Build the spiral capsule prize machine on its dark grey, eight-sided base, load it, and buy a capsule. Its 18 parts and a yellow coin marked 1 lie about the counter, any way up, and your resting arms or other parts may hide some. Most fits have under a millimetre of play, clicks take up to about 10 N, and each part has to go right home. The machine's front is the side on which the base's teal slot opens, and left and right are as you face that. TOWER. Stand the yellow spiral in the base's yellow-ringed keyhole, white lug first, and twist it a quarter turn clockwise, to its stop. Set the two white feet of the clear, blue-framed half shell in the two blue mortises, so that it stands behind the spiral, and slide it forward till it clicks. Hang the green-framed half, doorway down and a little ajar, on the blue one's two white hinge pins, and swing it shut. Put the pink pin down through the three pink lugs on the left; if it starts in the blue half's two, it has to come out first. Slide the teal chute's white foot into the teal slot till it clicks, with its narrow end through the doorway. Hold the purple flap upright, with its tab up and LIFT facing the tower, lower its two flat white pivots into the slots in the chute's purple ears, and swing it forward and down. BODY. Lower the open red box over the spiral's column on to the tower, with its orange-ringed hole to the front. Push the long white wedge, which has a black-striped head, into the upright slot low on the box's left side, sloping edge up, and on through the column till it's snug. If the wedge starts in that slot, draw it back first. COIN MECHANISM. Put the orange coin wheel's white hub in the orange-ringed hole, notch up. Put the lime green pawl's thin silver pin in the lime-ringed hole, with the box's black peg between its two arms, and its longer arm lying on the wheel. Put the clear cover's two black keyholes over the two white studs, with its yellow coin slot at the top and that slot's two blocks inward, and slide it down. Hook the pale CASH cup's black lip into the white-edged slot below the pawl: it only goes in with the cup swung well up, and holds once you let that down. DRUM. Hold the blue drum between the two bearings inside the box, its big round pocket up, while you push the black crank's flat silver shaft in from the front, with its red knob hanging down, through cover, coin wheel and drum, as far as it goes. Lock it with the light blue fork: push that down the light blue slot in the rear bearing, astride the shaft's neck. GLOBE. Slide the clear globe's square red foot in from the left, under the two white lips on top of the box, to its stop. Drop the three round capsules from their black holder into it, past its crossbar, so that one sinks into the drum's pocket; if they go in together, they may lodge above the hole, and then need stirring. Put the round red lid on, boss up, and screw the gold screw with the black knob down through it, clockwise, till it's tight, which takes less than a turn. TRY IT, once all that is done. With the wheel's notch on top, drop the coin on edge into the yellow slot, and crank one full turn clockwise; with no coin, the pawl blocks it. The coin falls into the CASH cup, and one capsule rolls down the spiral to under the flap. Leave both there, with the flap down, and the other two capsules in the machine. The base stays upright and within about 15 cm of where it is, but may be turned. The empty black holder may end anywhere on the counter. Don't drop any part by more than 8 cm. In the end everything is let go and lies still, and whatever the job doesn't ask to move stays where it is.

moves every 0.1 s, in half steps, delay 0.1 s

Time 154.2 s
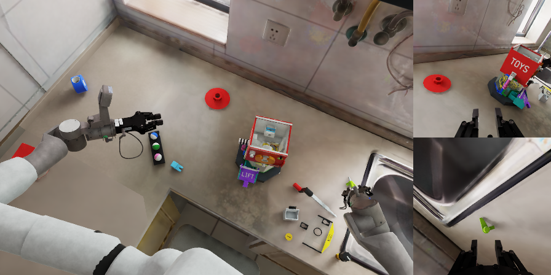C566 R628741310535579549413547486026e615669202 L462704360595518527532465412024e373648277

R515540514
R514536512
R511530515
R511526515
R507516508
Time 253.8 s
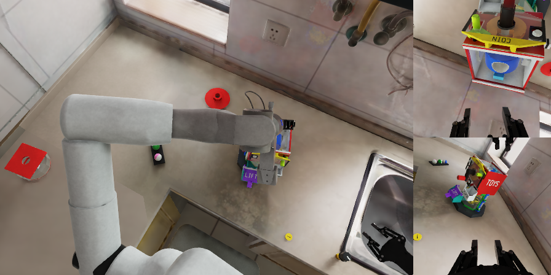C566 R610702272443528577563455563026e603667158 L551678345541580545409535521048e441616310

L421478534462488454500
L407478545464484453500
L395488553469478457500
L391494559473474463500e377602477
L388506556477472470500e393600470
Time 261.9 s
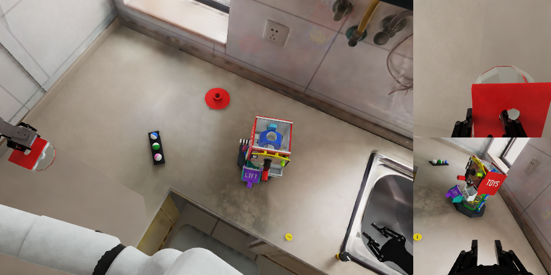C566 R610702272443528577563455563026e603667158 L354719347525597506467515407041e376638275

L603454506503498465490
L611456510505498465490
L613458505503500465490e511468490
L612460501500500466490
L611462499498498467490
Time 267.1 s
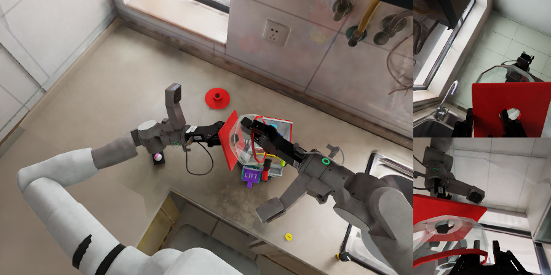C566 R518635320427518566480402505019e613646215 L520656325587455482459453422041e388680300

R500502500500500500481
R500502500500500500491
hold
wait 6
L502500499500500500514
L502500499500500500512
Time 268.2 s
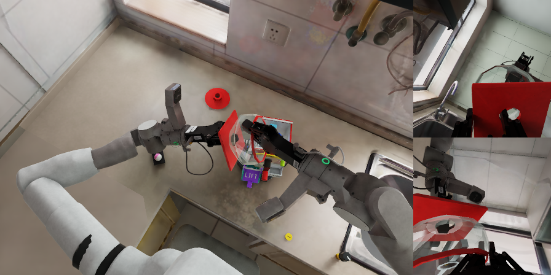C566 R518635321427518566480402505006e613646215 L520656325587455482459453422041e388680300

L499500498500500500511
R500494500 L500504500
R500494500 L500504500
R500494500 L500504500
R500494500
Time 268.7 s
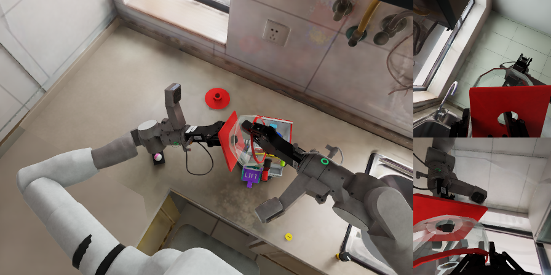C566 R518636321427519566480402506006e613646215 L519655325587454482459453422052e388680300

L494506502
L490508503
L475512506
L463518508
L446530516501498504500
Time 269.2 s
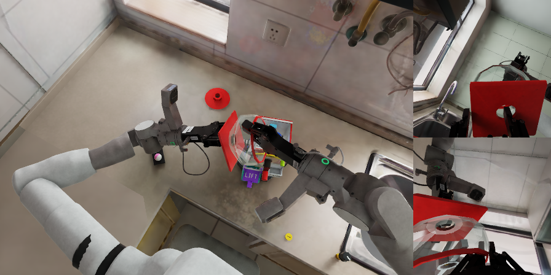C566 R518635321427519566480402505006e613646215 L515657325587454481459454422052e385675297

L435540521500498506500
R495498510506500500496 L419548541502490518500
R490496522512500498496 L406550554505484528500
R474514549520500496496 L400544567509480533500
R462528569525502494496 L401542570507478535500
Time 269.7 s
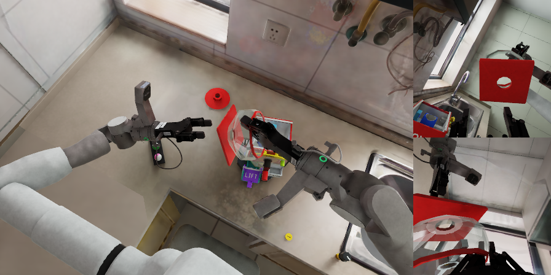C566 R517633324428514568479402497006e612646218 L497666334593466487470451418052e379660290

R446554579523502486496 L398536569507476535500
R440564579521504481496e465522587 L395534566507474534500e507400462
R434576570514500472496e460518585 L406530554505476528500e510420467
R433582560508494466496 L421528541504480524500
R440592547500490456496 L445518524503484516500
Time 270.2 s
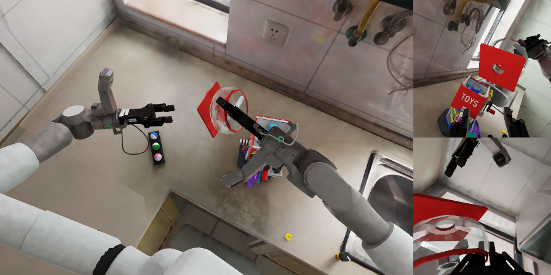C566 R502648344431514571459412478006e603647238 L471675350600495507503452412052e378638280

R446598541496488449496 L465508516504488511500
R459592528491484448496 L485504505500494506500e490508482
R470588518489484447496e443476550 L496500501e485522486
R489582512488484445496e447478543 L502494499
R496574506487484447496
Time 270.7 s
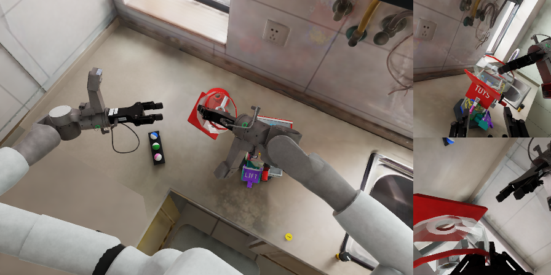C566 R493672350437551558426437475006e589640251 L467676352599500512511453412052e377636276

R515566499487484447496
R530564494485484448496 Le492518496
R544548494487488454496 Le490522495
R552534491491490461496
R544520494495494472496e489492504
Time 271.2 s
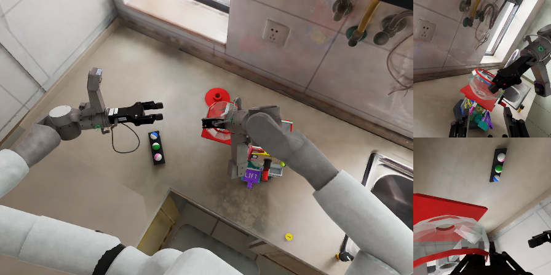C566 R500685347457580542410468469006e579634257 L467676352599500512511453412052e376638275

R534512495496496482496e496498501
R514506498498498494496
R506504500 Le495516497
R505504503 Le496514499
R506504500
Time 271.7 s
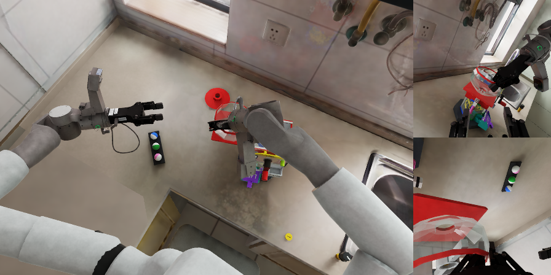C566 R504686347461583540409473468006e577633257 L467676352599500512511453412052e375639274

R506504500
R504506501
R504504501
hold
hold
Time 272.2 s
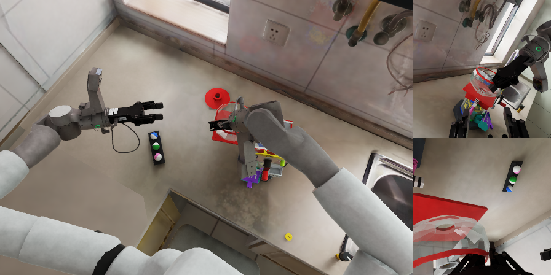C566 R505687347462583541409473469006e578633257 L467676352599500512511453412052e375639274

hold
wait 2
R505502496
R513502494499498498496
R517502494
R515500493500496500496
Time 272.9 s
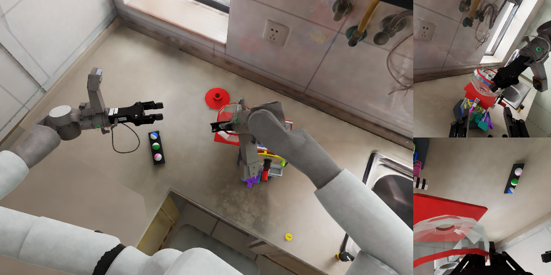C566 R506687346463584540409475468006e579633257 L467676352599500512511453412052e375639274

R507500496
Re499492496
R496498499e497492497
hold
R498496501
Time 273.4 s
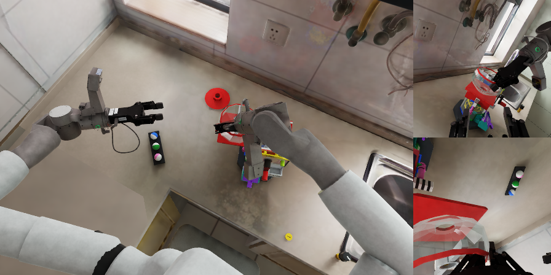C566 R508688345462584539409475467006e580632256 L467676352599500512511453412052e375639274

R498496501
R498498501
R498498501
hold
R497498499
R497498499
R498498501
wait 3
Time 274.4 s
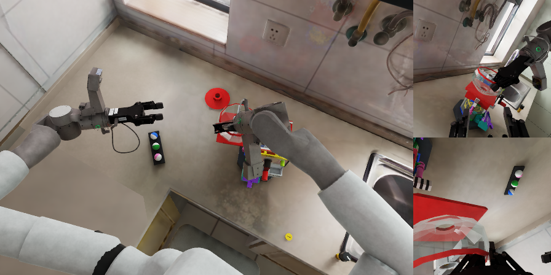C566 R508687345462584540409474466006e580632256 L467676352599500512511453412052e375639274

R504498499
R506498498
R508500499
R506500498
R506500498e500488494
R505500496e499486492
R510502499
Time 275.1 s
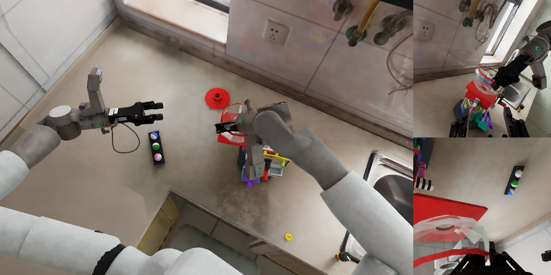C566 R509687345462583540409474466006e580631255 L467676352599500512511453412052e375639274

R508502498
R508502499
R508502498
R506502498
R504502499e499490496
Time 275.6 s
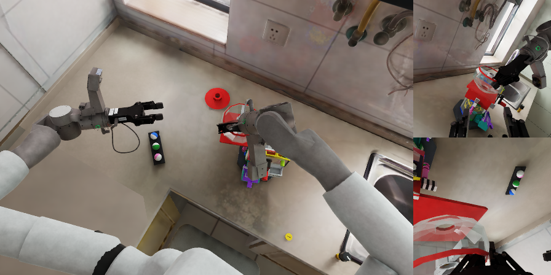C566 R510687345462583540409474466006e581630254 L467676352599500512511453412052e375639274

Re497490497
hold
hold
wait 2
R506500498
R514500498
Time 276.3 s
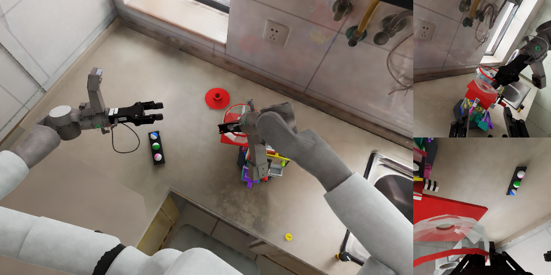C566 R511687345462584540409474467006e581629253 L467676352599500512511453412052e375639274

R522500497
R525500498
R524502496
R522502495e508488487
R522502495e506486485
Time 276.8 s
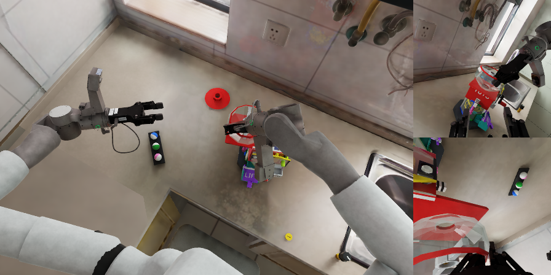C566 R515686344461583540410474466006e583629251 L467676352599500512511453412052e375639274

R526504496
R525504498
R525502498
R524504496
R526504496e506488485
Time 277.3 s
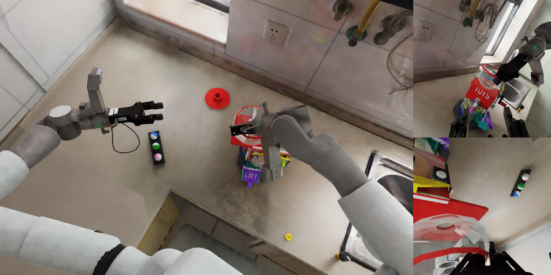C566 R520686343462583540409474466006e585628249 L467676352599500512511453412052e375639274

R524504496e506484485
R528504497
R528504497
R526504496
R526502496
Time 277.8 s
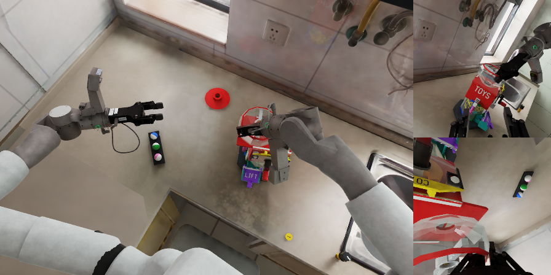C566 R524686342461583540410474466006e587626247 L467676352599500512511453412052e375639274

R526502496e504486486
R524502496e501482485
R527504498
R527502498
R526502496
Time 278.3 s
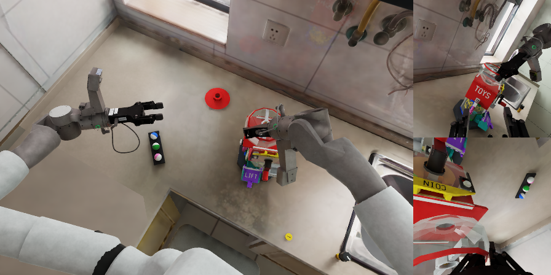C566 R529687341461583540410474466006e588625244 L467676352599500512511453412052e375639274

R524502496
R524502496e502486487
R522502497e498482486
R526502496
R522502497
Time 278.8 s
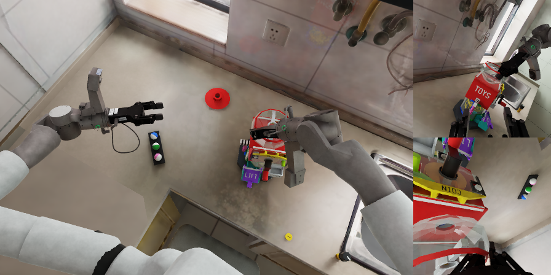C566 R533687340461583539410474466006e589623242 L467676352599500512511453412052e375639274

R518502498
R516502497
R516502497e497484490
R512502498e493484492
R510502499
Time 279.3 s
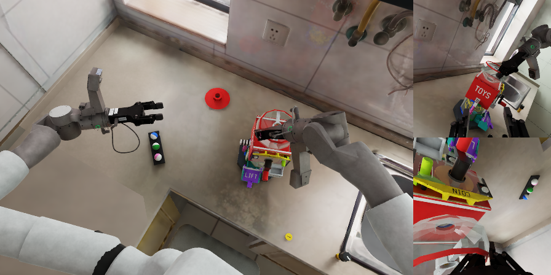C566 R536687339461583540410474466006e590622240 L467676352599500512511453412052e375639274

R506502500
R504502501
R504502501
R504502501
R504502501
R504502501
R502500499
R500500500
R500500500500500500514
R500500500500500500512
R500500500500500500509e493492498
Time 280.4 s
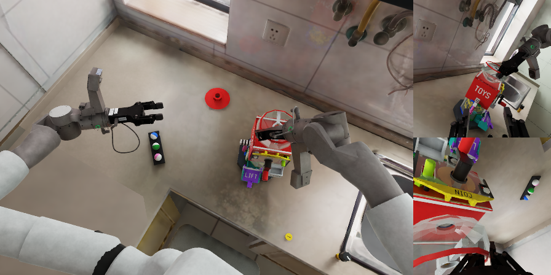C566 R537687339462583540409474466011e589621240 L467676352599500512511453412052e375639274

Re494492500
R495500497
R495500497
R496500499
R499496496 L497506499502502506500
R502490493 L497510499502502512500
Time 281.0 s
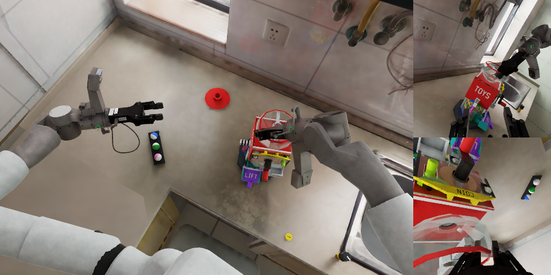C566 R537686340462583540409474467016e588620239 L467676352599501512511454412052e375639274

R509476489 L490532495503504528489
R516466484 L482556491505506542489e499492485
R519456481e497472472 L475570489505506549493e499490485
R521454481e494468468 L471572488506506551500
R538448469499510517500 L470578485507506554500
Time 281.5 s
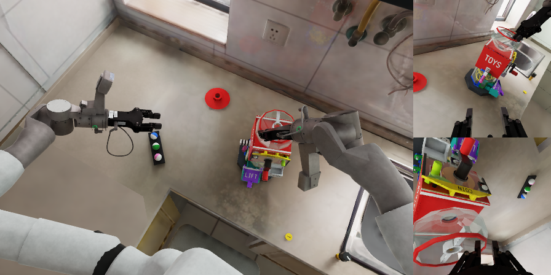C566 R540680336461583539410474466016e590618234 L463690349594532507520461410042e375637272

R550442459497518537500 L469582483505506555500
R565458454495526548500 L470582480505508555500e504492499
R564474452492528551500 L471582482505508555500e499502504
R569492452490530552500 L477578482506508551500
R567496453489530550500 L477582482506510551500
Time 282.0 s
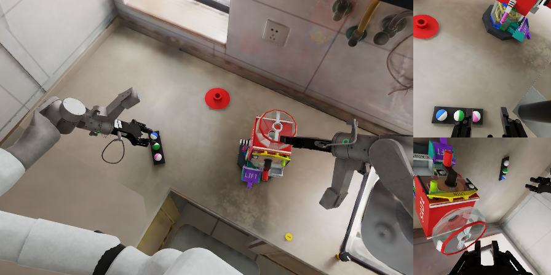C566 R552669325441567544421441484016e601621218 L453712346567574506531480407042e377634272

R569502452489532550500 L481594479505510553500
R567502453486532549500e544566416 L486600482504510551500e500544551
R569508452485534549500e540574415 L499590484502508539500e497562554
R564506452485532551500 L513576489500506525500
R568512450482532548500 L513552494501504515500
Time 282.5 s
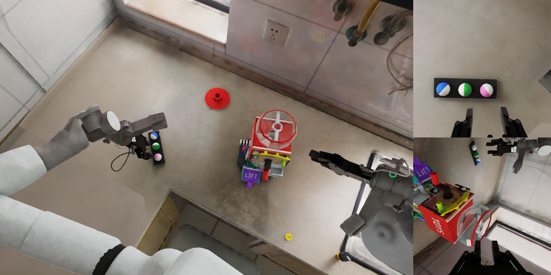C566 R569669312430542558458410514016e611636196 L448737343528596507529499404042e377641282

R570510450481534546500e510574415 L513534496500502506500
R569508448481534546500e506586414 L506514498
R569508448483532550500 L504504499
R572510449480530549500
R576510448480532547500
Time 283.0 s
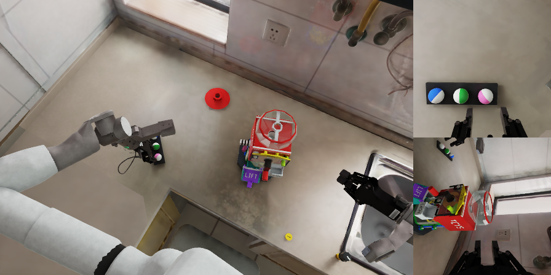C566 R585671301434526570500406535016e612652178 L449741343525597507529500404042e377648286

R577506445480532549500e473582429
R576506443483530550500
R579510440483528550500
R581510440481528550500
R574504450485524543500e469522457
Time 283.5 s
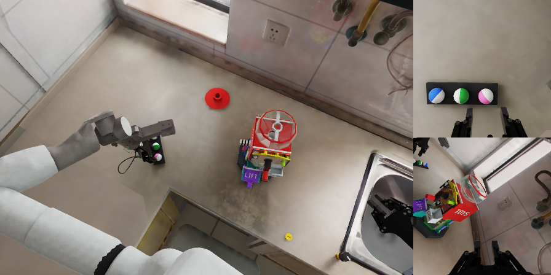C566 R606674285446513583553429545016e604669161 L449741343525597507529500404042e377648286

R562502459489520537500e477506468
R537510473489514525500
R520510485492510515500
R505500496498504507500
hold
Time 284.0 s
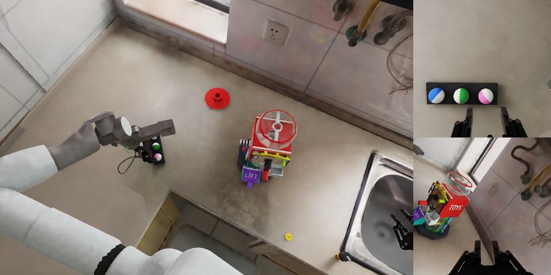C566 R615674279454509588570443543016e600672155 L449741343525597507529500404042e377648286

hold
hold
L506518500
L511536503
L513540500
L511538501
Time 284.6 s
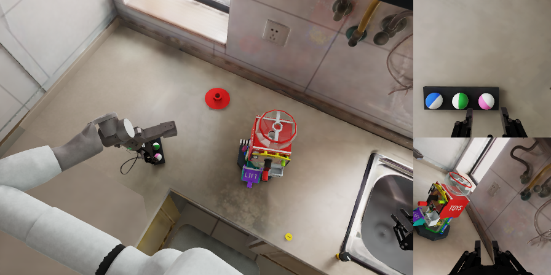C566 R614674279454508588571444542016e600673155 L451745343525597507528500404042e378651288

L509534501
L508532499
L504520499
L500508500
L498502501500500500460
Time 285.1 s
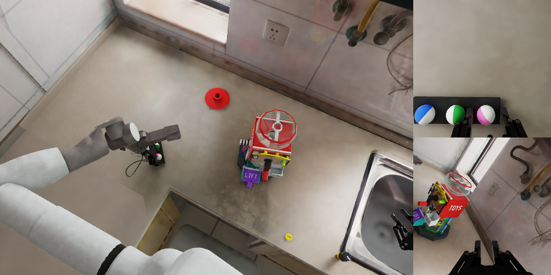C566 R614674279454508588571444542016e600673155 L453752343525597507528499404042e378658290

L500500500500500500460
L500500500498500501470
L499500498498500501474
L500500500500500500474
L500500500500500500474
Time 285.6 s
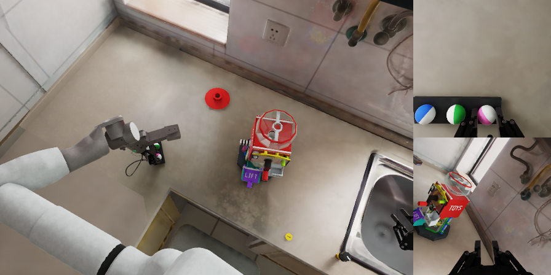C566 R614674279454508588571444542016e600673155 L453752343525597506528499404027e378658290

hold
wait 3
L500494500
L500488500
L500470500
L502456499
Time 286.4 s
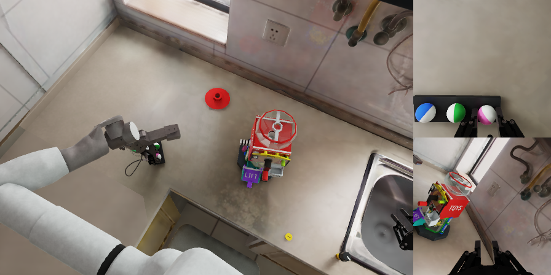C566 R614674279454508588571444542016e600673155 L452750343525597506529499404027e378657290

L513428506504500492490
L524404509505500484490
L544392517510500478490
L559392519511500475490
L575396516512500473490e499484490
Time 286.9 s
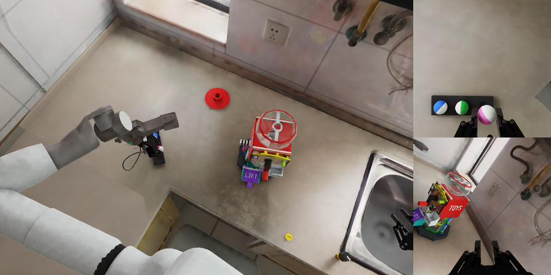C566 R614674279454508588571444542016e600673155 L461728345538592509529498404027e377649286

L581400516512500471490e499496498
L587408516512500473490
L593412514512500471490
L602414509511502469490
L602416509509502470490
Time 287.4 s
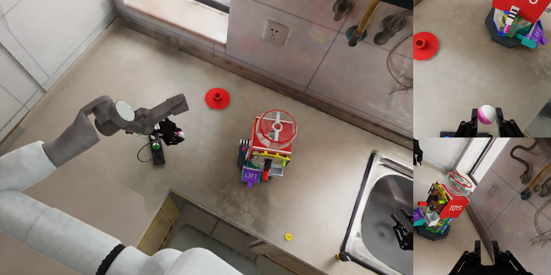C566 R614674279454508588571444542016e600673155 L482706348559579518529499404027e379657290

L607418507509502470490
L610420508508502468490
L613422503508502468490
L612424501509502470490
L614430496507502470490
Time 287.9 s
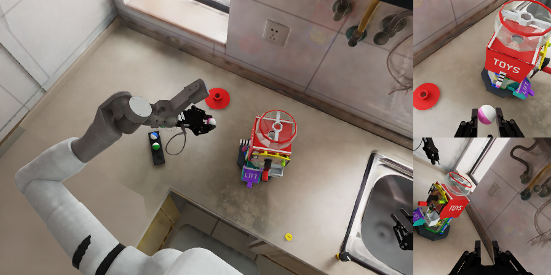C566 R614674279454508588571444542016e600673155 L509688350577560523529499404027e393681304

L614434494505502471490e584540550
L615440492506504473490e583522547
L614442494507502477490
L618448489505502477490
L621450484505502477490e589508534
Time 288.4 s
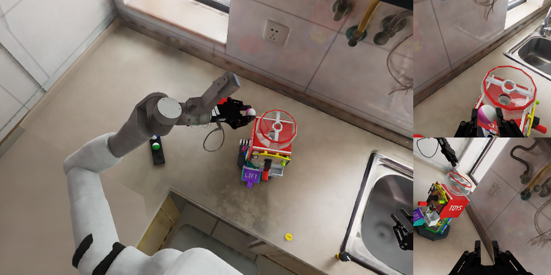C566 R614674279454508588571444542016e600673155 L534674350587542525528498404027e412691314

L620472480506502479490e580506524
L619492478508500480490
L577528479504500488490
L536552482501500496490
L509552495
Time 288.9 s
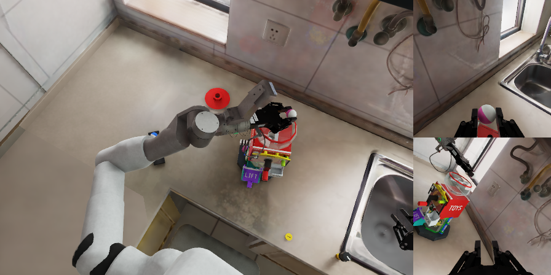C566 R614674279454508588571444542016e600673155 L559673346593525528529499404027e429696317

L503542495
L499524498
L497516499
L500508500
L500504500
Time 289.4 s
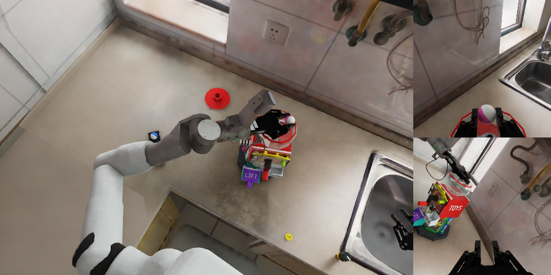C566 R614674279454508588571444542016e600673155 L560679345593526527528499404027e428698316

L500502500500500500514
L498502501500500500507
L498502501500500500505
hold
hold
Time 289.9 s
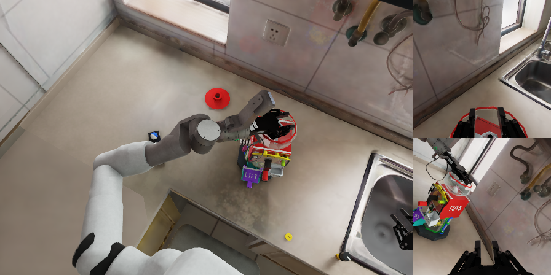C566 R614674279454508588571444542016e600673155 L560679345593526527528499404034e427698316

hold
hold
hold
hold
hold
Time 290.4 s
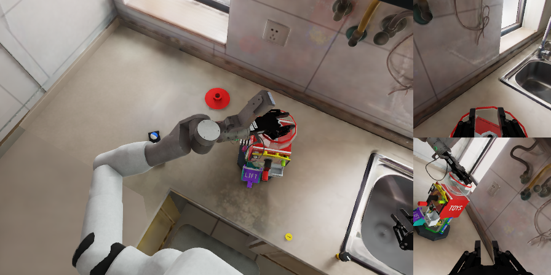C566 R614674279454508588571444542016e600673155 L559679345593526527528499404033e428698316

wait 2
L500492500
L500486500
L499464504498500501500
L497446511496498501500
L466454551490488508509
L439476583483482514509
